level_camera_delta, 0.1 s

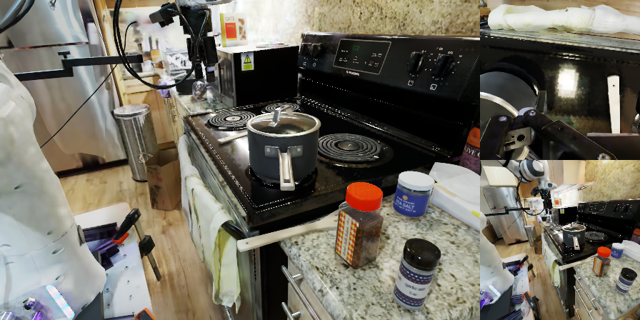R -100 138 750, 3 100 -3, -45 4 89, 88. Camera 362, -3 45 89, 100 6 0

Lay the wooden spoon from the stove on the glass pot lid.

R554532578501491503500
